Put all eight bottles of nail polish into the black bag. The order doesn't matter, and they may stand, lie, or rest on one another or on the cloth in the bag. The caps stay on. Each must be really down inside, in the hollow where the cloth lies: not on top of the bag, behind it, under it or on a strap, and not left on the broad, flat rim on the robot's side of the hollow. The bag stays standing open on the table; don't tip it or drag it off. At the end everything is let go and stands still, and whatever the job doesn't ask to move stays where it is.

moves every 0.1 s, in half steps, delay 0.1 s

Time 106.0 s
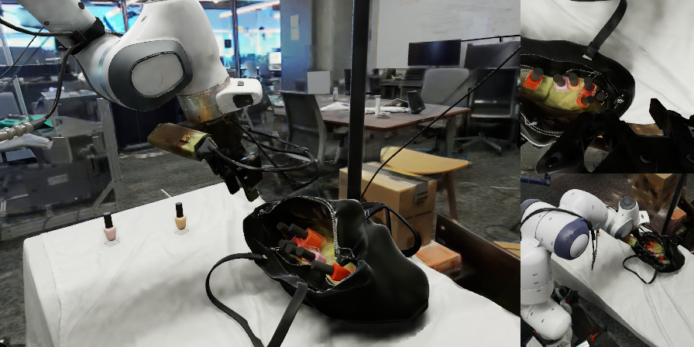C519 R490565411523595522435498576050e397446334

R468476540492532535500
R477480542492532537500
R482488545492534539500
R485496549495534540500
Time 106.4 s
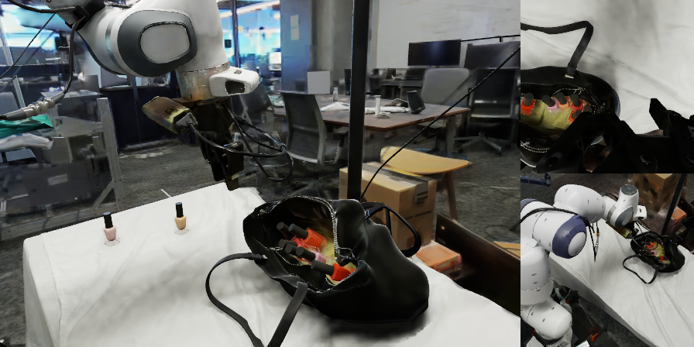C519 R483560415509599515449492586050e395446335

R486502555495534540500
R486504557495534542500
R487504558497534542500
R487504558497534542500
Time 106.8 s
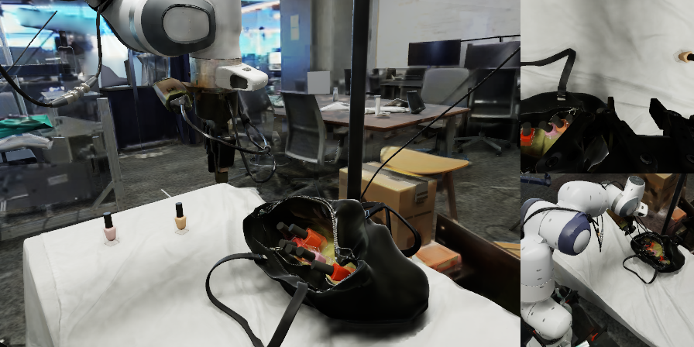C519 R478558418491599510468488594050e399449339

R489504558497534542500
R488502556498534544500
R491502558498534544500
R489500558498534544500
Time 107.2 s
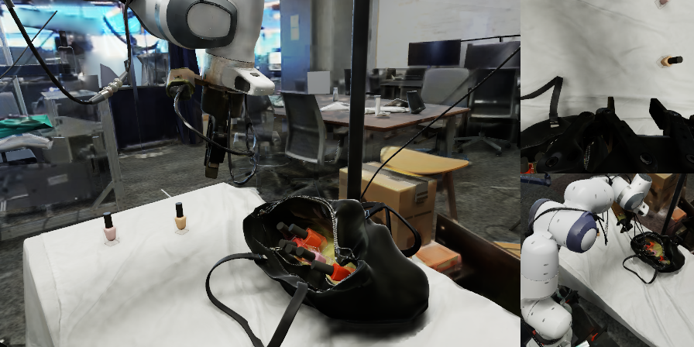C519 R474557423473596509487487598050e404455344

R487500560498534544500
R484498563498536544500
R482498564498536544500
R482496564500534543500
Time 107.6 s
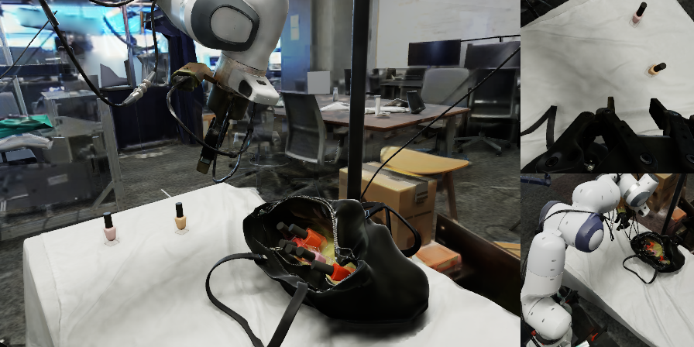C519 R470555428456589511508492599050e410461347

R481494562501530539500
R486494555501526533500
R488494548502520526500
R489494543505516521500
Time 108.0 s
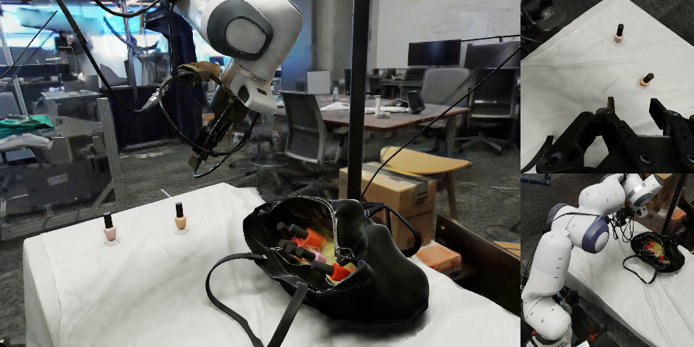C519 R466554433444582515523498597050e415466350

R491494539506514519500
R490494537506512519500
R492492535506512517500
R492492535506512517500
